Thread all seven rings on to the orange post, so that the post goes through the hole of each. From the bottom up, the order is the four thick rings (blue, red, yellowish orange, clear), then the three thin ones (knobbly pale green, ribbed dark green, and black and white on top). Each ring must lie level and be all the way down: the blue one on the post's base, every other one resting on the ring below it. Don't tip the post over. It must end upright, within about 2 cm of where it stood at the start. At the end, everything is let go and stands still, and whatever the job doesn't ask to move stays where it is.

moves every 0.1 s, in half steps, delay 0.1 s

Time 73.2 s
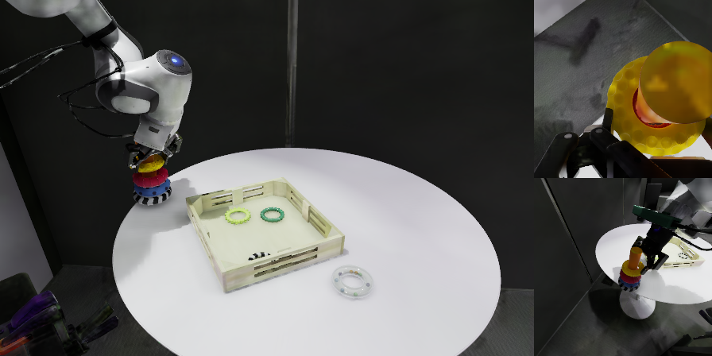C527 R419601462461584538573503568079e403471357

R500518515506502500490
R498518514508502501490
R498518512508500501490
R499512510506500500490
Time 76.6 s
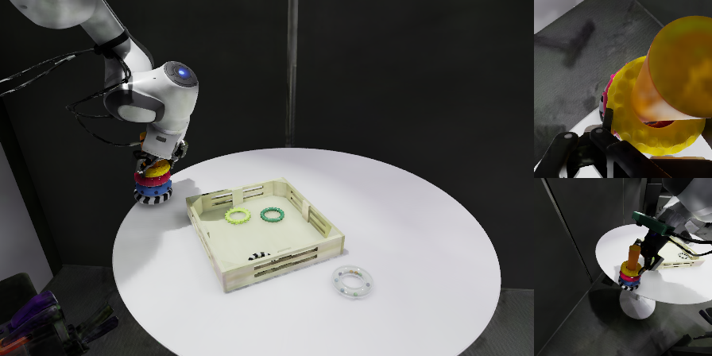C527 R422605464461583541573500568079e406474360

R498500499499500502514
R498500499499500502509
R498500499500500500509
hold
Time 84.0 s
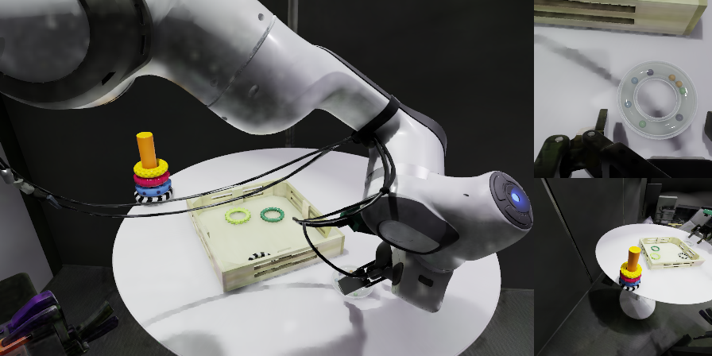C527 R542620375472583549588501548088e455506332

R505496504506502502500
R505496504506502502500
R503498503505502504500
R504500501505502504500
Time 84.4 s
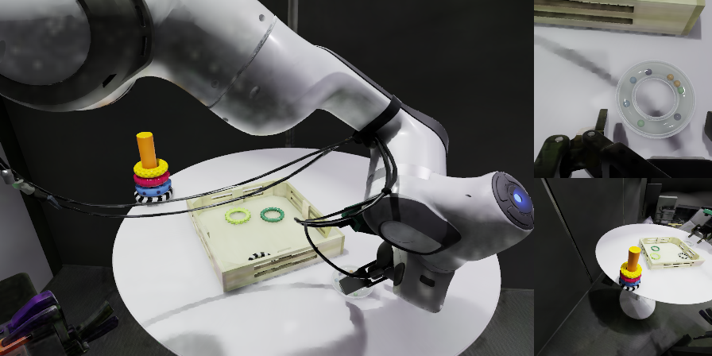C527 R542619375472582550588501548088e456507332

hold
hold
R501500504
R500498506
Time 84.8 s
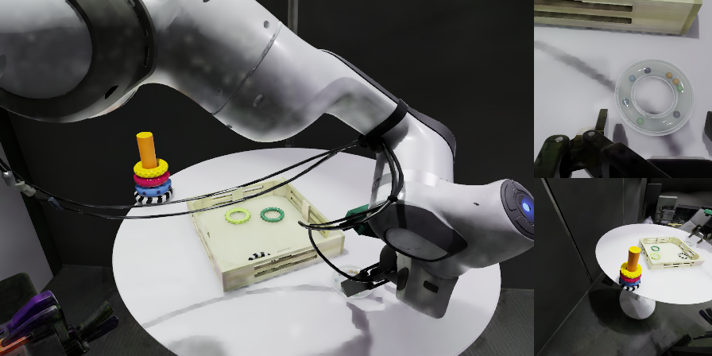C527 R542619375471581552588501547088e456508330

R498498506
hold
hold
hold
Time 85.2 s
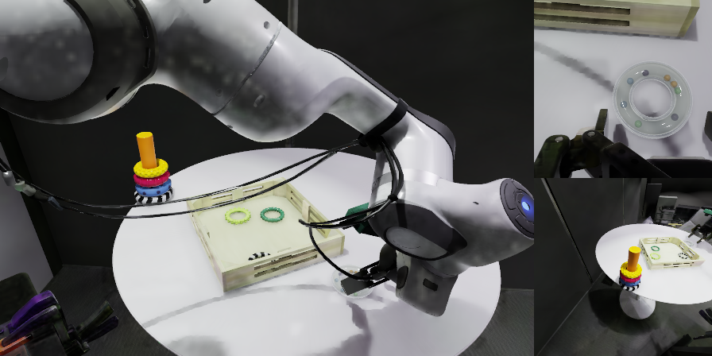C527 R543619376471581552588501547088e457508331

R496512507
R491520514
R490528518
R491530520
R496528518
R501524515
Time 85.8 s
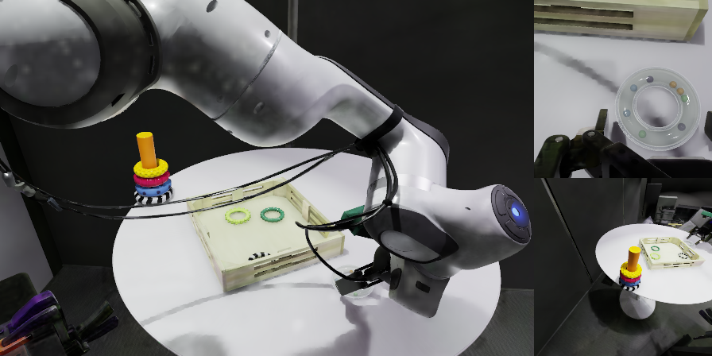C527 R540622378470580552588502548088e457509331

R506522513498502493500
R510518507498502493500
R508518507498502493500
R508520509498502493500
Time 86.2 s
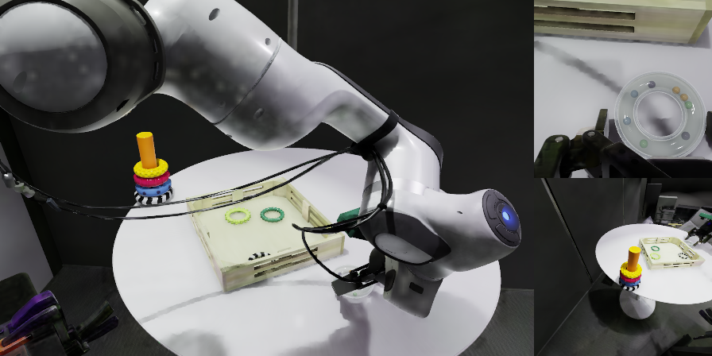C527 R539624380469579552588503548088e457511332

R508518507498502493500
R509516505498502493500
R510514503498502493500
R510510501498502493500
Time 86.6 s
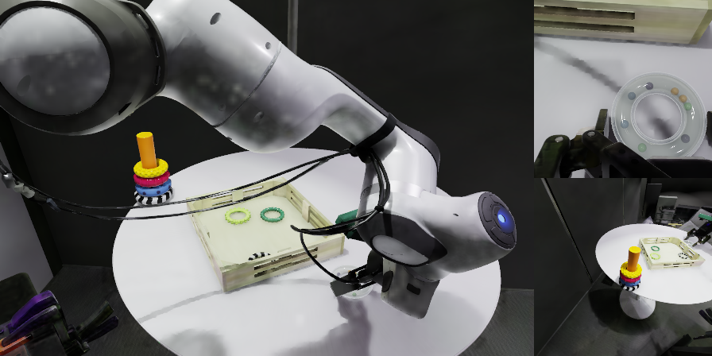C527 R539625381469579552588503547088e457511333

R510510501498502493500
R510508501498500493500
R506508500497500495500
R502506501
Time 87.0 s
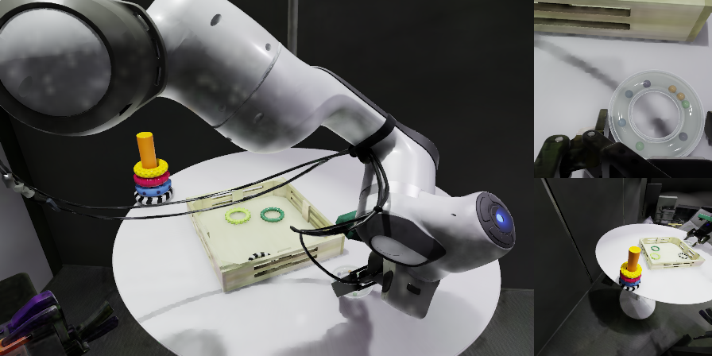C527 R540626381471580552588502547088e457511333

R501504498
hold
R497500495
R497500497
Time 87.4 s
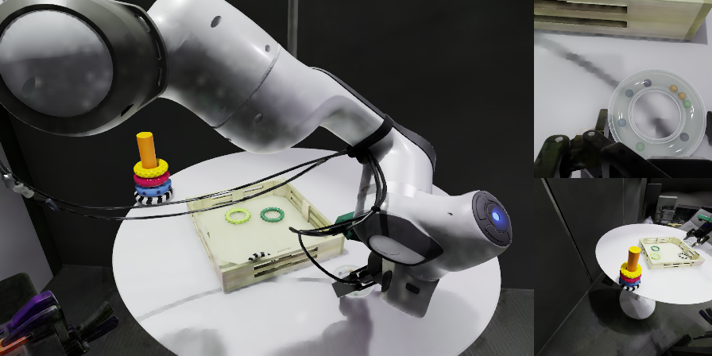C527 R540627381472581552588501547088e457512333

R497500497
R497500497
R497500497
R497500497
R499498497
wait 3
R499498497500500500474
R499498497500500500474
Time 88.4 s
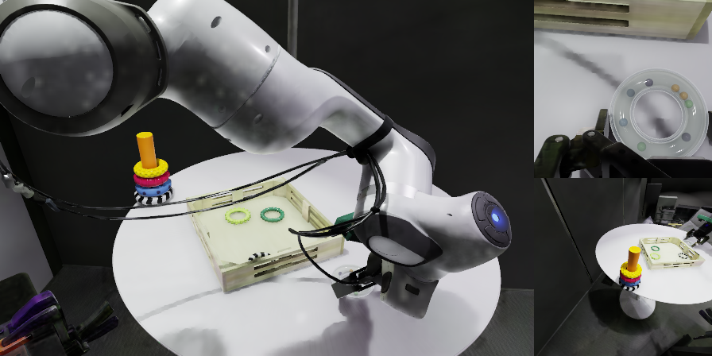C527 R540627381472581552588501547086e457512333

R499498497500500500477
R499498497500500500477
R499498497500500500477
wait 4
R499468497
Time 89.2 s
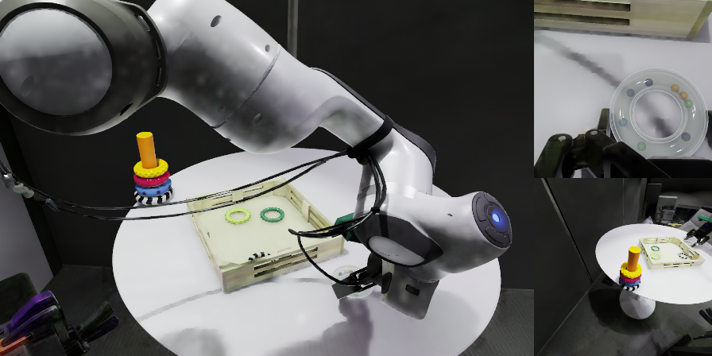C527 R540627381472581552588501547085e456511333

R496436494
R466410514
R430392534499496502490
R406406550499494504490
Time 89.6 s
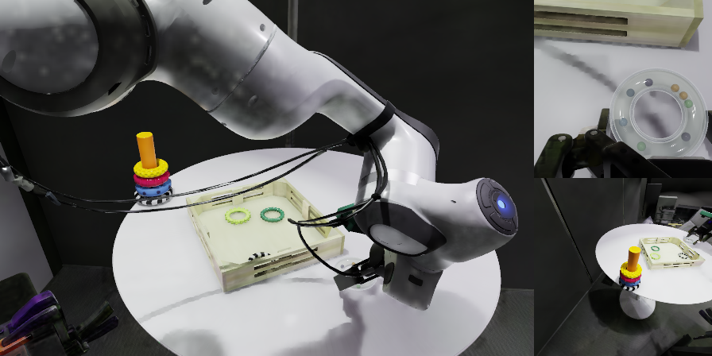C527 R540620381473581553589499546085e454506333

R398424555497494503490
R400444550
R425466530
R429472530497500501490
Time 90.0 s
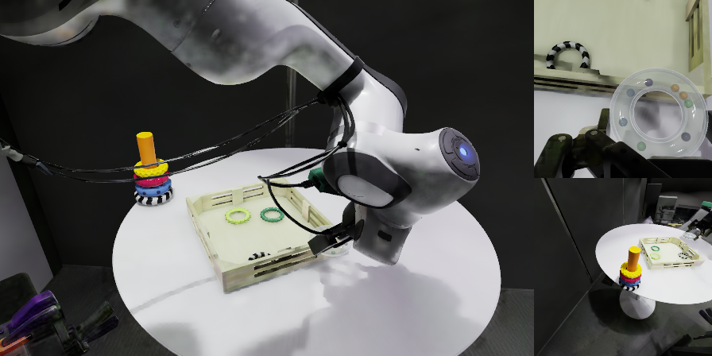C527 R527608390471580552587499550085e447492336

R431470532
R426466541
R441470540499502502490
R438466547499502502490
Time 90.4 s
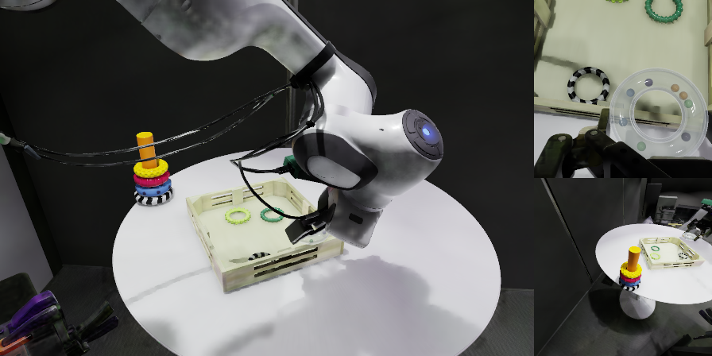C527 R517604394469581551586500551085e441484338

R437464551
R431462558501504503490
R444466549
R442464551
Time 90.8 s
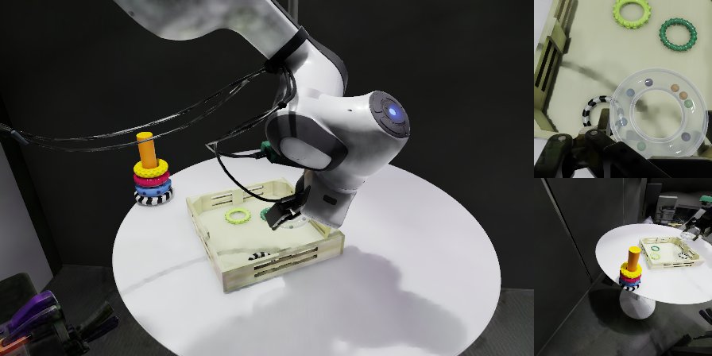C527 R508600401468581550584500554085e435478339

R439462552499506502490
R433460558
R445466552
R443464553501506503490
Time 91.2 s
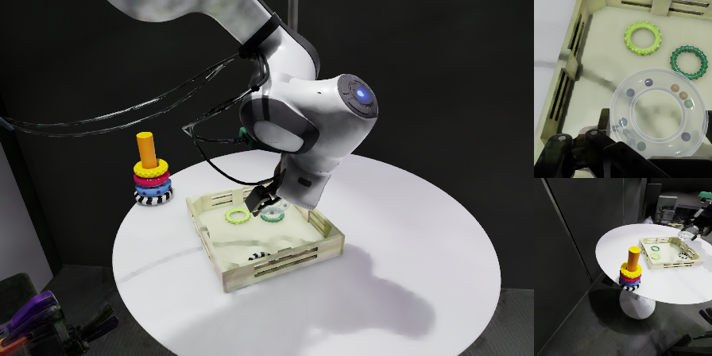C527 R498596407468581550584500555085e429473340

R440462554
R435460559501506503490
R448464550501506503490
R447462552
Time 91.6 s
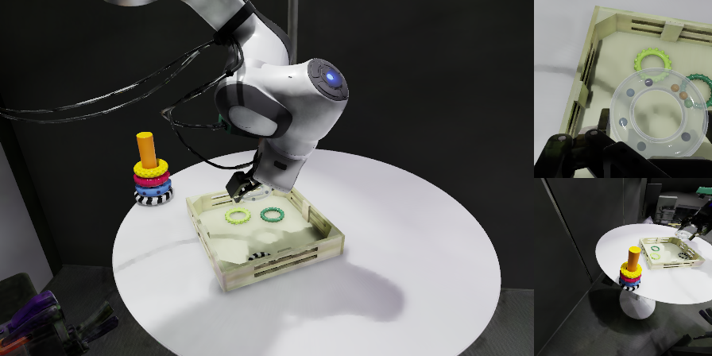C527 R489592414467580550583500556085e423469339

R444462556501506503490
R437460559
R447466552499506502490
R445464554499506502490
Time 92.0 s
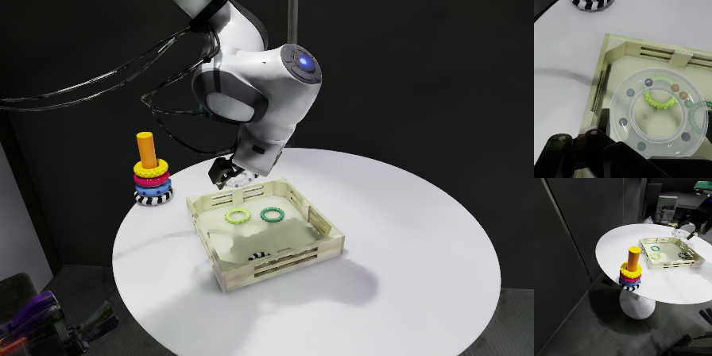C527 R480588420466580550582500557085e418466339

R444460556499506502490
R436458561501506504490
R449464553501506504490
R447464554501506503490
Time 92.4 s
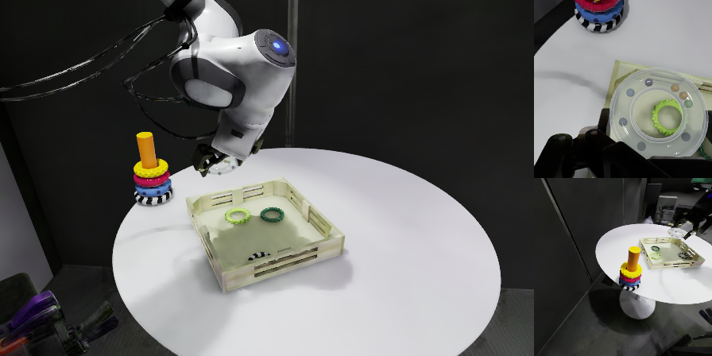C527 R470584427465580549582500558085e413463338

R444466556501506503490
R435462563501506503490
R447468554501506503490
R444468557501506504490
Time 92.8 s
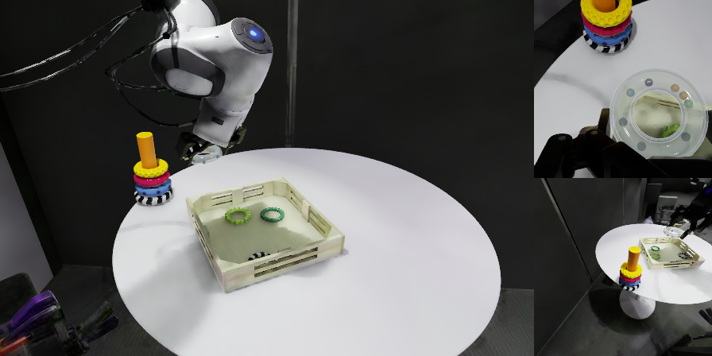C527 R461580433465580549581500559085e409461338

R441470559501506504490
R435470565501506504490
R448474557499506502490
R443476559499506502490
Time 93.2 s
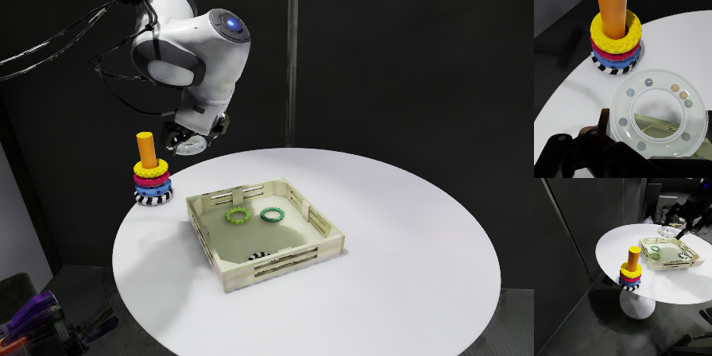C527 R451577439464580548580500560085e405460338

R438478562501506504490
R430478566501506504490
R446482558501506504490
R443484559501506504490
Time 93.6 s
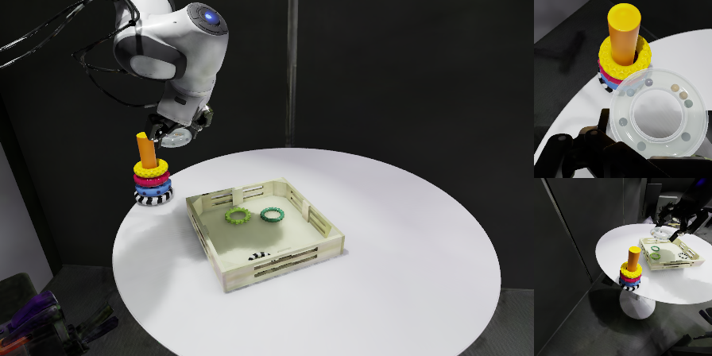C527 R442576446463580548579500561085e402459339

R440486563501506504490
R434488567501506504490
R442488561501506504490
R449492559501506504490
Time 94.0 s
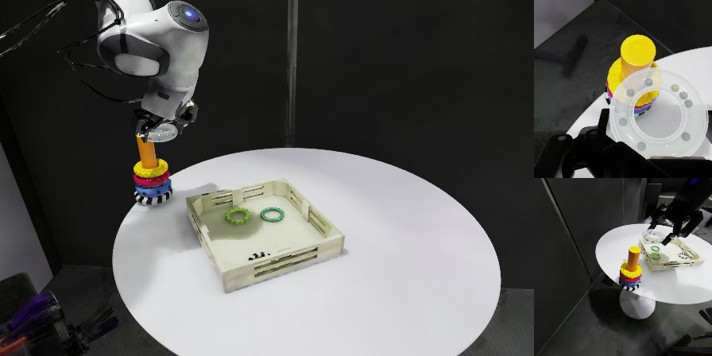C527 R432575452463580547579500562085e400459340

R459494556501508504490
R466496552503508505490
R469498551503508505490
R475500546501506504490
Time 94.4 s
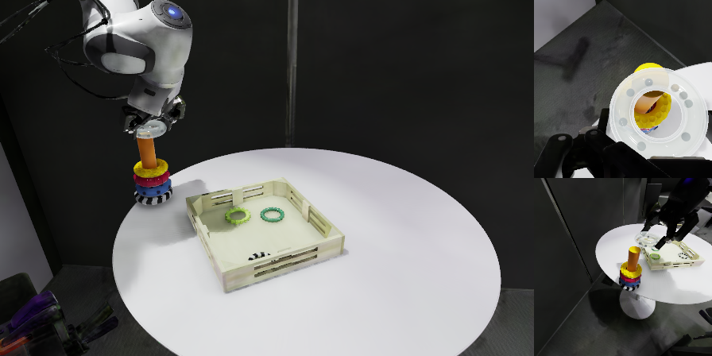C527 R425575457463580548578499562085e398459341

R480500544501506504490
R484500543500508506490
R486498544500508506490
R486498544500508506490
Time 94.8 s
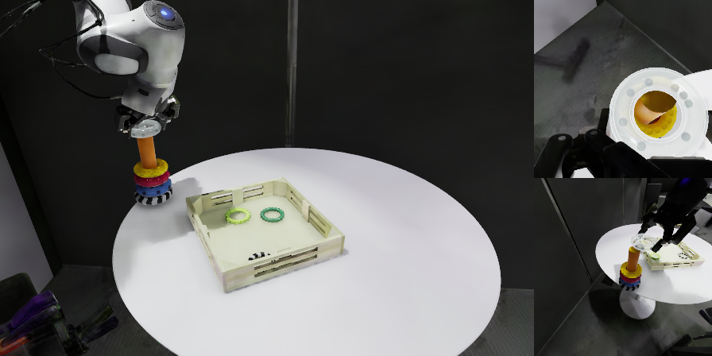C527 R421575458463580547578499563085e397459342

R485498546501508504490
R490498545501508504490
R494498544501508504490
R497496541500506506490
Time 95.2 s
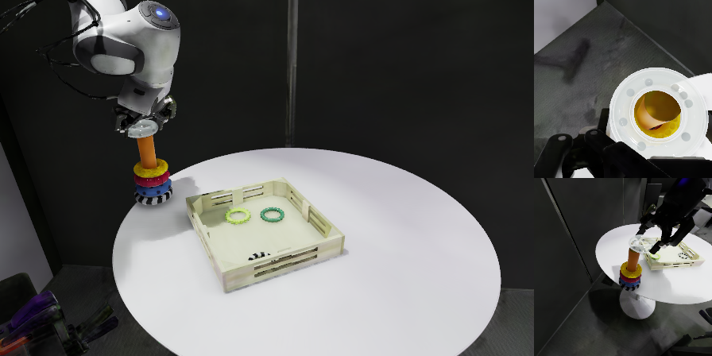C527 R419576459463580547578499563085e397460342

R500496538500506506490
R502496539502506507490
R502496539502506507490
R501496536503506505490
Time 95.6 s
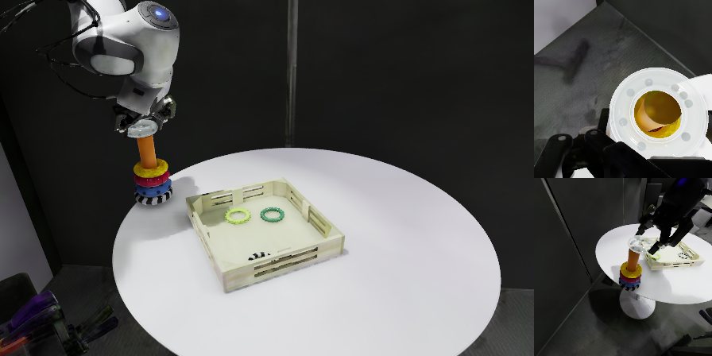C527 R419576461463580548579500562085e397460343

R502496528
R501496517
R502496507
hold
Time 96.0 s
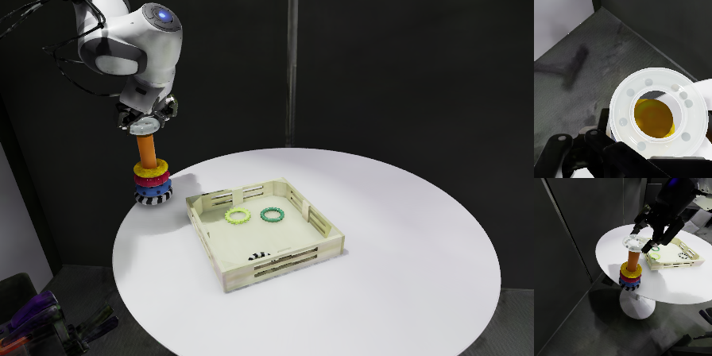C527 R419575465462579549580501560085e398461345

R499498496
R500498494
R500498494
R500498494
R500498494
R500498494
R500498494
R500498494
R500506494
R498516493
R498528493
R497540495
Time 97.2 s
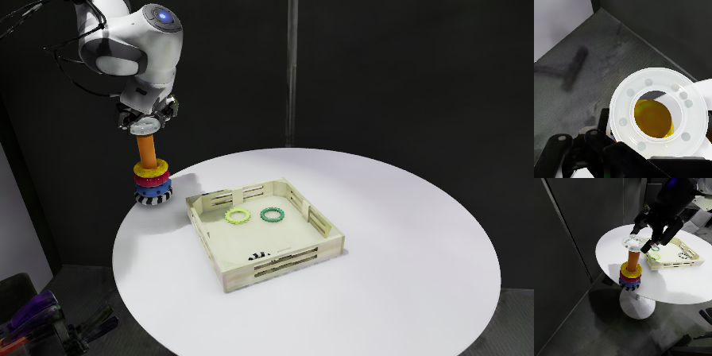C527 R419576465462578549580501559085e398462345

R498548499
R499556502
R501570504
R502576507
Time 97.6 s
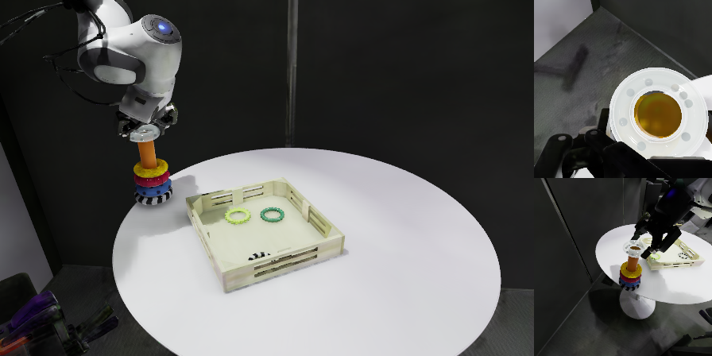C527 R418581464463579549581502559085e398463347

R504576508
R503558509
R505548512
R505540516
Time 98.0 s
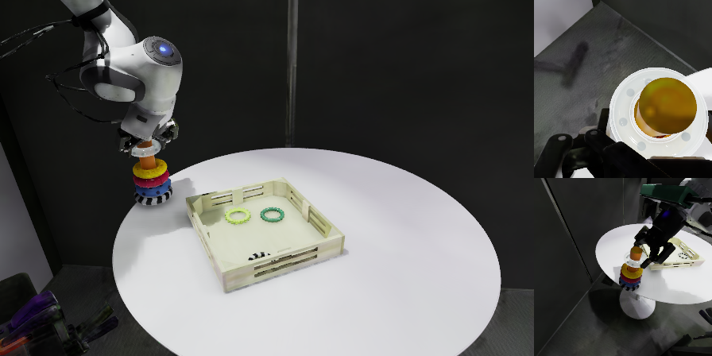C527 R418591463463579549581502559085e400466351

R507536517
R507534517
R507532517
R505532516
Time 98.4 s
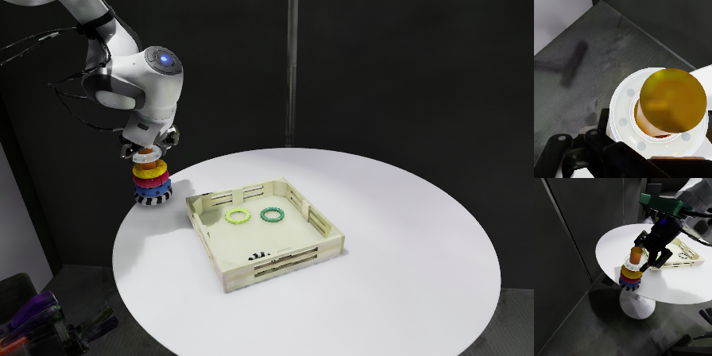C527 R418594463463579549581502559085e401468353

R505530516
R505530516
R505526516
R506520514
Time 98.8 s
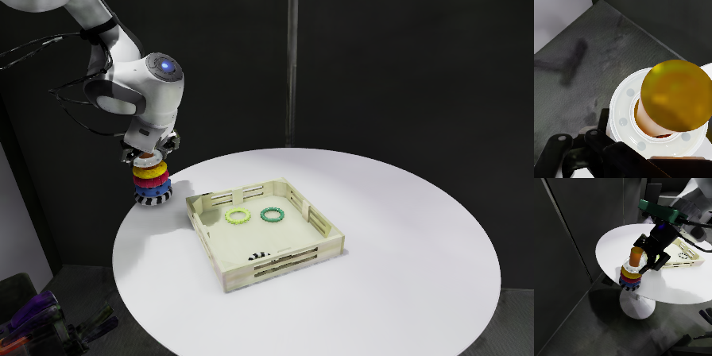C527 R418597463463579549581502559085e402469355

R506516514
R506512514
R506510514
R506510514
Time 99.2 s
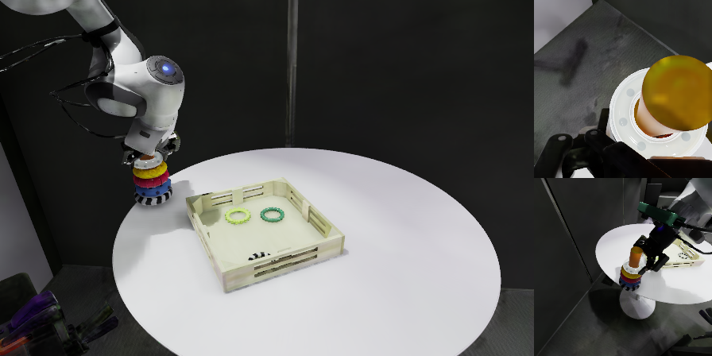C527 R418598463463579549581502559085e402470356

R505510512
R504508508
R503506505
hold
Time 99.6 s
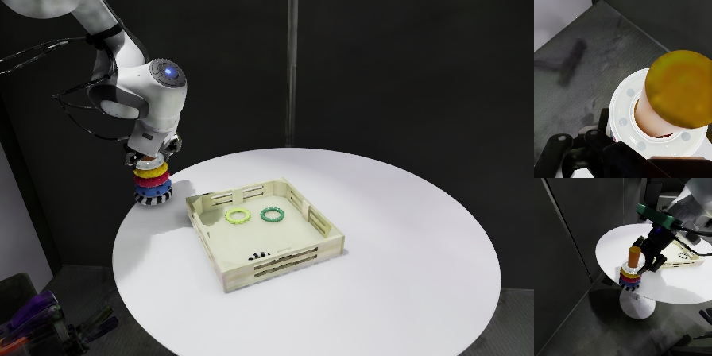C527 R419600465462579549580501560085e403471357

hold
hold
hold
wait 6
R499498497498500499514
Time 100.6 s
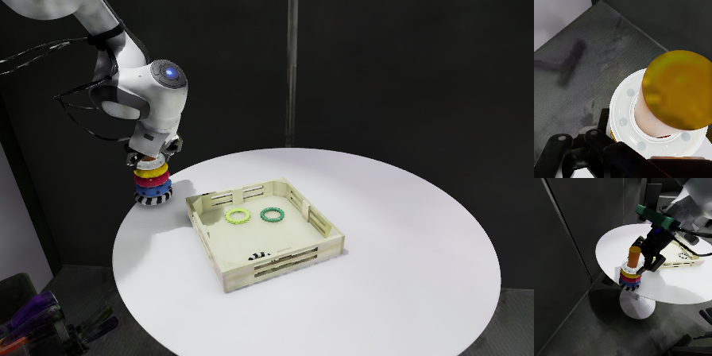C527 R419600465462579549580500560085e404471357

hold
hold
hold
hold
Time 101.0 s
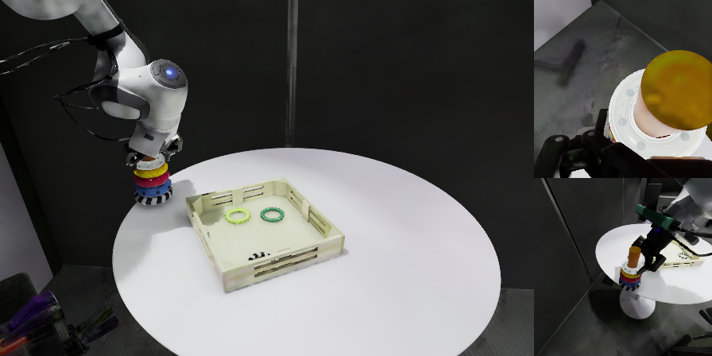C527 R419600465463579549580500560088e404471357

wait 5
R503490490
R510478482
R527470462
R542466442
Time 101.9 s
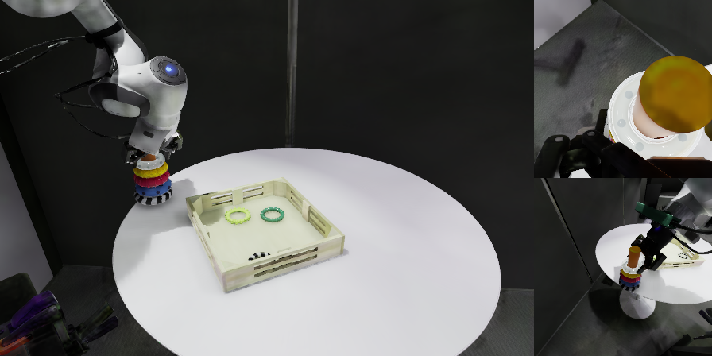C527 R419598465463579549580500560088e403470356

R559474429496496501500
R569482423494490500500
R575490425492488499500
R576502434490486499495
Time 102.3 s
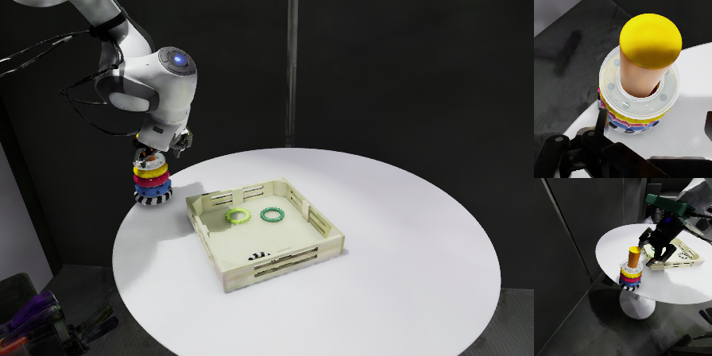C527 R429595458466581547579498561088e404467352

R576510440490486499495
R575516449490486497500
R554512469494490500500
R557518479494488500500
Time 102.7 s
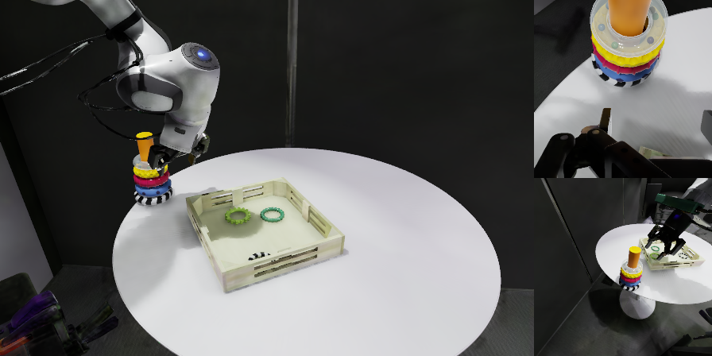C527 R441596449467585541576498565083e406467350

R565526481494486500500
R580536480492486499500
R564532485493488502500
R570538485494488500500
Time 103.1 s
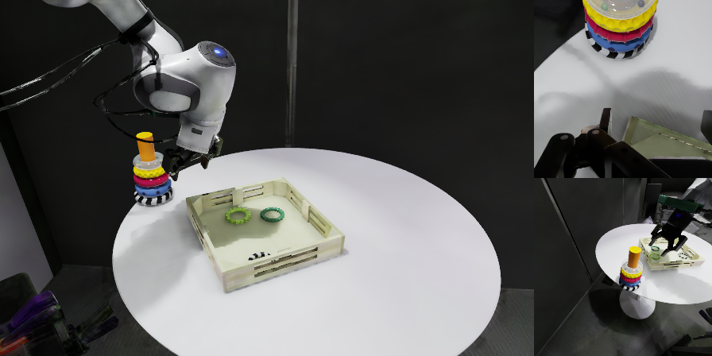C527 R451598445469588536573498568083e409469351

R572540485494486500500
R581544482492484498500
R564538489494486500500
R567544488494484500500
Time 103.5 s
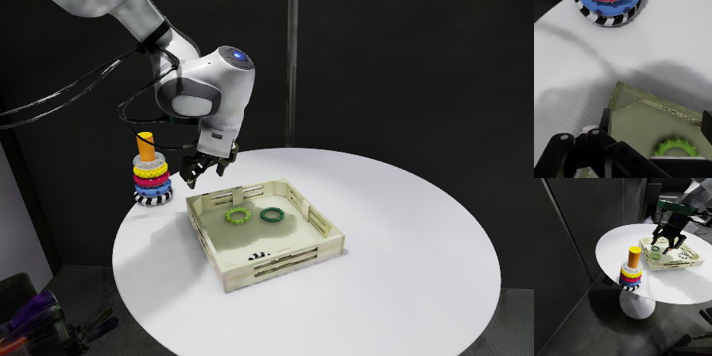C527 R461602441471590532571498570083e413472353

R569550487494482500500
R574552486494482498500
R563548487496484501500
R549550491496484501500
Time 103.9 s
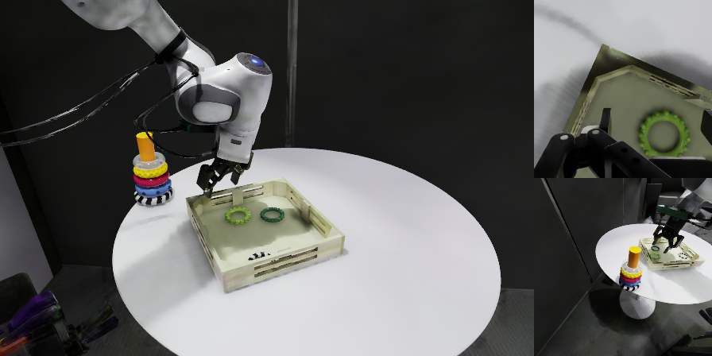C527 R470607439473592527568499573083e417477356

R535550495497484501500
R528550498497484501500
R523546499497486501500
R521542499497486501500
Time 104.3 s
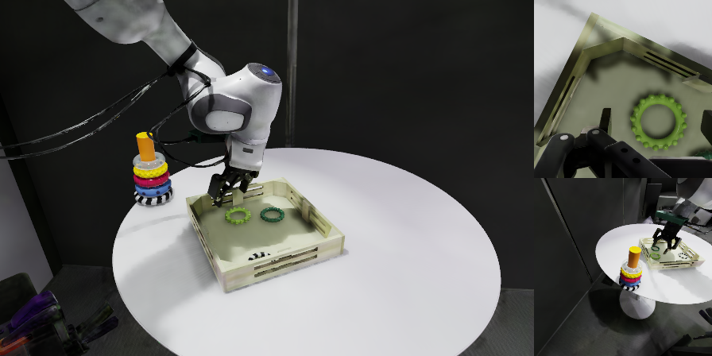C527 R475613438474594524566499575083e420481359

R520536498499488502500
R518532497499488502500
R518532495499490502500
R518530495499490502500
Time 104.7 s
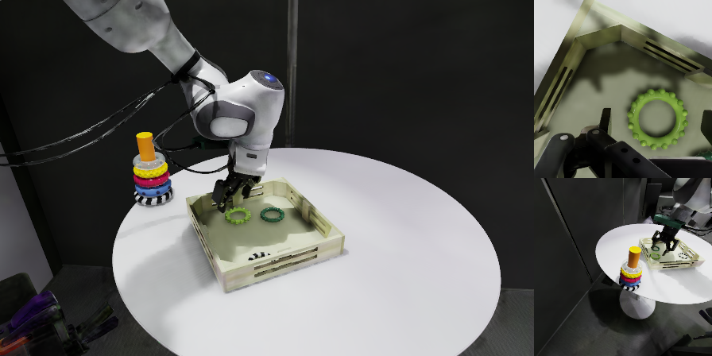C527 R477616438475594522564500577083e421484360

R518530495499490502500
R516524497499490502500
R513520498501490503500
R511516497501490504500
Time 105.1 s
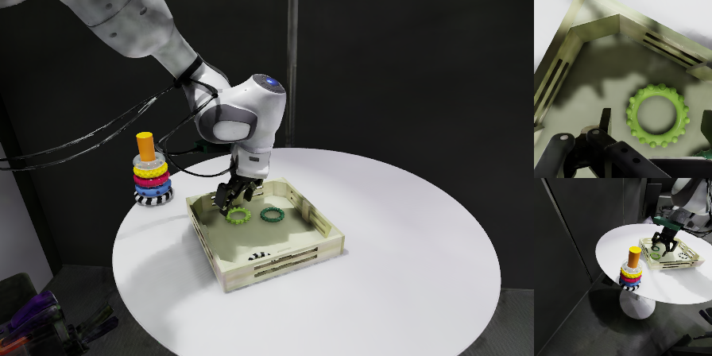C527 R478618438475595521563500577083e422486361

R509514497501492504500
R508514496501492504500
R508514496501492504500
R506512496501492504500
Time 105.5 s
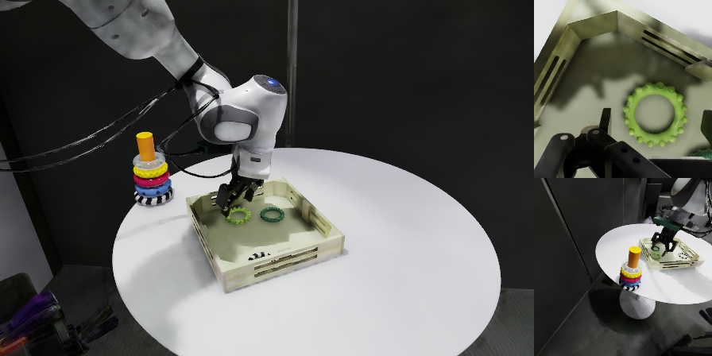C527 R478619438475595520562500578083e422487362

R505508497501496504500
hold
hold
R497498503
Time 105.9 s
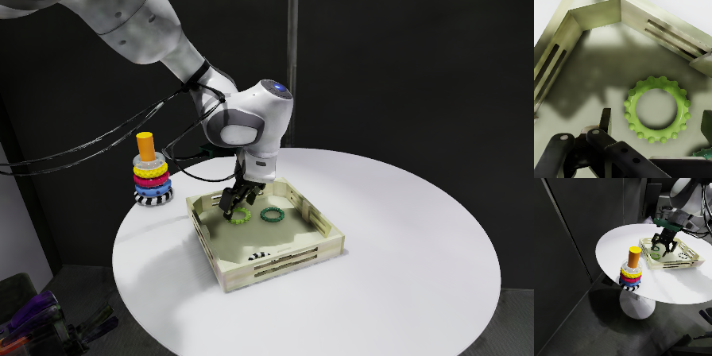C527 R480621437473594520560501580083e424489362

R495496503
R495498503
R496498501
R496498501
R496498501
R496498501
R496498501
R494504506
R493510510
R494510511
R495516509
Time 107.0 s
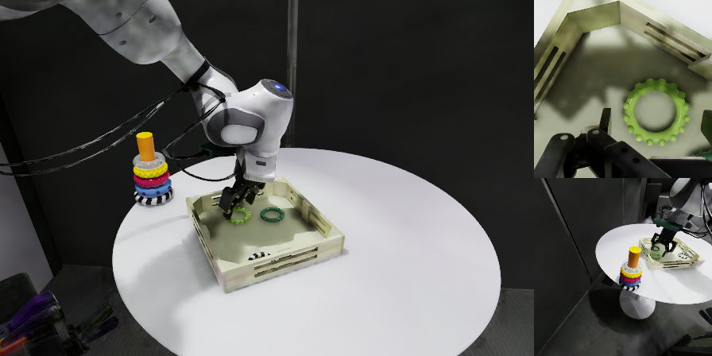C527 R479621438472594520560501580083e424489362

R497520510
R499520510
R501522511
R502524513
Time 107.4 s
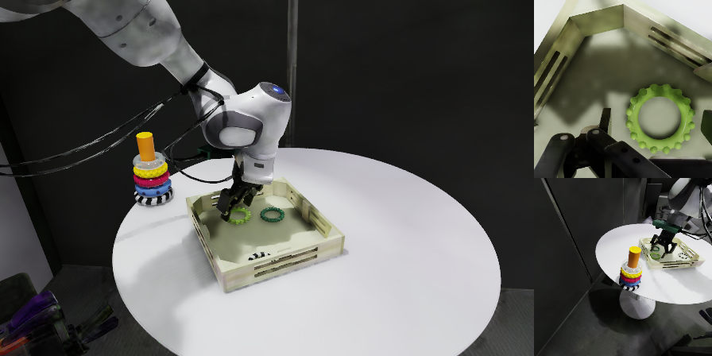C527 R477622438471594519560502580083e424490363

R505520512
R506516513
R508512513
R511510512504502495500
